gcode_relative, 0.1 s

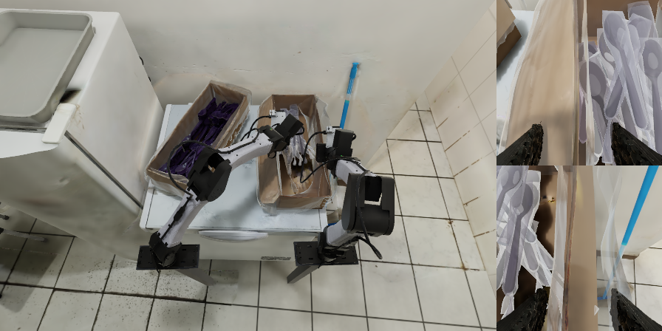R 382 -314 136, 70 -1 -71, -2 -100 0, 50. L 457 -122 141, 71 -2 -70, -3 -100 0, 52. Camera -164 -18 1021, 48 1 -88, -2 -100 -2

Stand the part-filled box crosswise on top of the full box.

T1 G91 G1 X-0.5 Y-0.2 Z-0.2 A0.0 B0.0 C0.0 S48.4
T2 G91 G1 X0.0 Y0.0 Z0.0 A0.0 B0.0 C0.0 S51.3
